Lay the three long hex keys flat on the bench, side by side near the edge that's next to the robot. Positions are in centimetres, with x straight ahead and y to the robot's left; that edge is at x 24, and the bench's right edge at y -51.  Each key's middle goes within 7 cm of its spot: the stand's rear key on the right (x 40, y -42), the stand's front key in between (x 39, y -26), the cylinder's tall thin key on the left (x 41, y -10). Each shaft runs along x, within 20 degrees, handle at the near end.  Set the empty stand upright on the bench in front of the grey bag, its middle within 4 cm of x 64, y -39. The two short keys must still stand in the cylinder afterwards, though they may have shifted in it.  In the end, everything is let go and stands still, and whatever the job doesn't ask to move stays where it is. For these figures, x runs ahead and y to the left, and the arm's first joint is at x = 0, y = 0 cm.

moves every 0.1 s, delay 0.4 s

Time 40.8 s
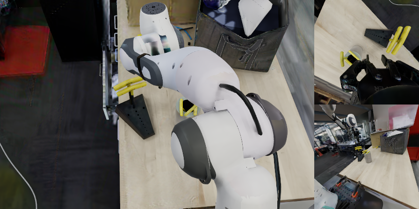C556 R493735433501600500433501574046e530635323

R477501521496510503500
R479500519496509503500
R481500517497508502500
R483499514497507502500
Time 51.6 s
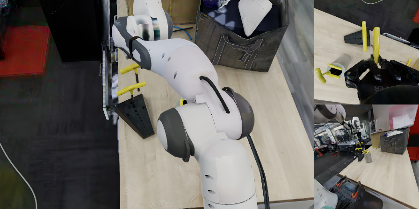C556 R483737456490599504461492592019e525652339

R543493482508499502490
R544493478508499502490
R544493474508499502490
R544493472508499502490
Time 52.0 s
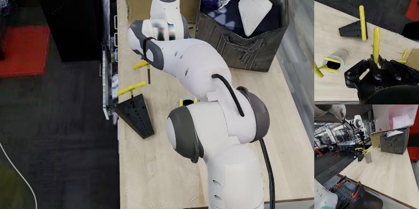C556 R497736459488598516466481592019e531644334

R533494475506498501490
R532494475506497501490
R532495476506497501490
R536495476507498501490
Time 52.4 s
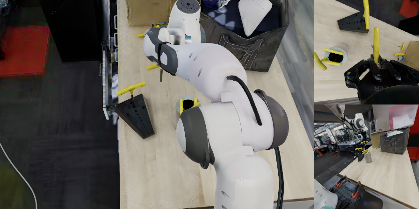C556 R510735456487596523469474591019e535637327

R529496480506497500490
R530496479506497500490
R531496479506497500490
R535497478507497501490
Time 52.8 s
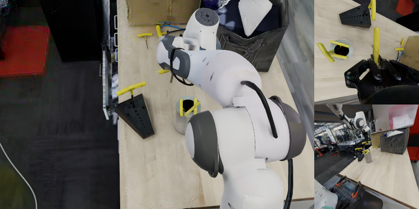C556 R521734450486595529472468590019e539631320

R527496482505497500490
R528497481505497500490
R527498481505497500490
R531499479506497500490
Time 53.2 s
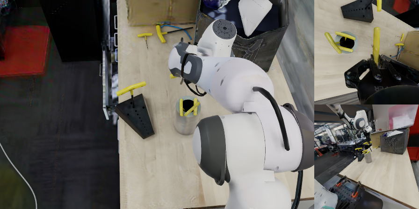C556 R533735445485593535474462589019e542628314

R524498483505496499490
R525499483505496499490
R525499483505496499490
R529500481506496500490
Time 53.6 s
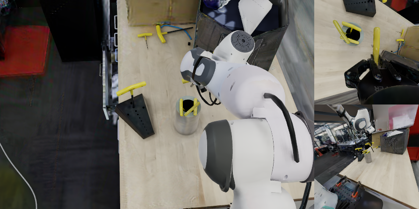C556 R544736439485591539477458588019e544625309

R523499485505496499490
R524499484504496499490
R525500484504496499490
R528501482505496499490
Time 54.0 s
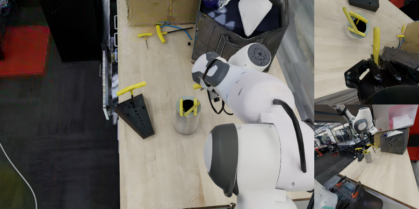C556 R554738433485589543478455587019e546624306

R522500487505495499490
R524500486505495499490
R526500486505495499490
R530501484505496499490
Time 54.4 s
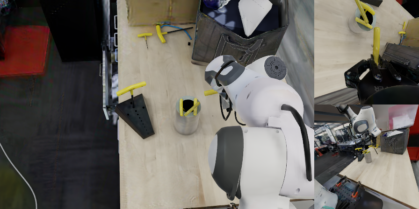C556 R566740426485588546480452585019e547623303

R523499488504496499490
R525499488504496499490
R526499488505495499490
R530500485505495500490
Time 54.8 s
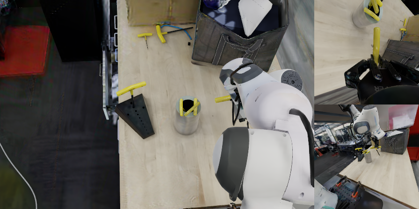C556 R576743420485586549481449584019e549622301

R523498489505495500490
R523498489505494501490
R524498489505494501490
R528500488505494501490
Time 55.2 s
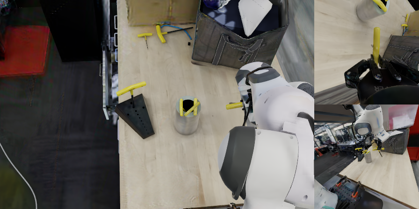C556 R586746413487585551482447583019e551622300

R522498492505495501490
R524499492505495501490
R526501492506495501490
R530503490506494501490
